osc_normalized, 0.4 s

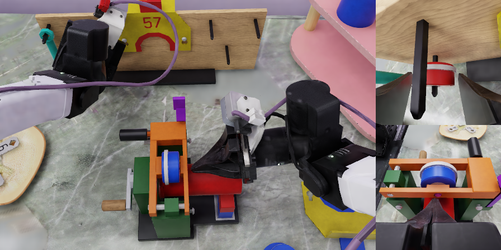R 249 -22 162, -6 98 -16, 100 6 -2, 0. L 534 228 102, 87 23 -43, -3 -86 -51, 67. Camera 5 -10 706, 51 1 -86, 1 -100 -1

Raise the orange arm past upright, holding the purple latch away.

[-0.005, 0.005, 0.001, 0.000, 0.000, 0.000, 1.00, -0.208, -0.048, 0.045, -0.060, 0.157, -0.307, -0.55]
